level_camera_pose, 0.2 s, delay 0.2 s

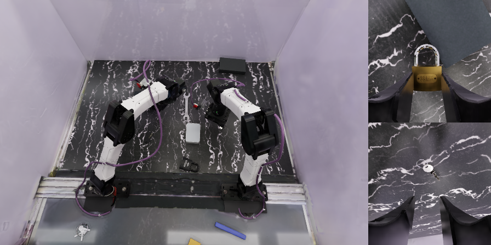R 188 867 445, 2 100 1, 42 -2 91, 33. L -146 844 528, -57 73 38, 55 0 84, 36. Camera 929, 0 89 46, 100 0 0
R547717361502600501542498591033 L463711382443573538555500584036

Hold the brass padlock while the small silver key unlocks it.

R545721360500600501507499600034 L463711382443573538555500584000
